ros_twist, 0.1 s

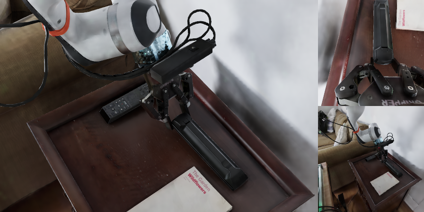R 609 81 29, 8 -50 -86, -99 -15 0, 50. Camera 274 -375 784, 33 53 -78, 85 -53 0

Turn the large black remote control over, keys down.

twist: {linear: {x: 0.000, y: 0.000, z: 0.000}, angular: {x: 0.00, y: 0.00, z: 0.00}}
gripper: {position: 0.010}
